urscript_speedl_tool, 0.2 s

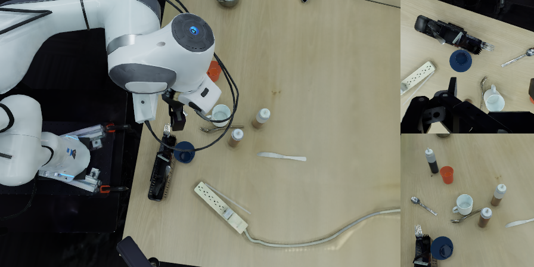R -79 696 242, -20 98 -4, -17 0 99, 87. Camera 1166, 0 97 24, 100 0 0

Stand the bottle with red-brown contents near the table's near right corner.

speedl(in_tool([-0.123, 0.032, 0.070, 0.29, 0.11, -0.53]), a=5)
rq_move(1)
